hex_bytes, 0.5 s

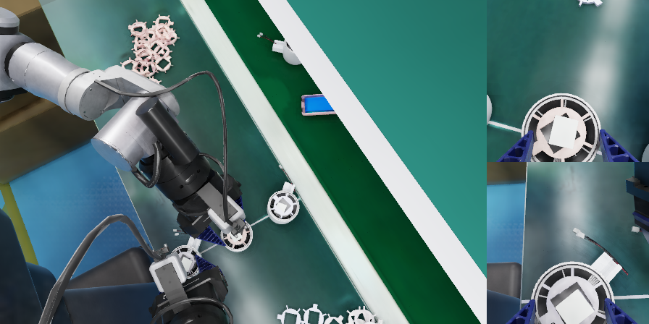R -109 679 17, -32 73 60, 89 0 46, 51. L -21 678 76, 47 74 -49, -71 0 -70, 50. Camera 745, 0 95 30, 100 0 0

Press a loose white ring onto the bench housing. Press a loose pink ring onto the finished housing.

83B8AC47D8048037F98268347F73DE7FA8037FD80B
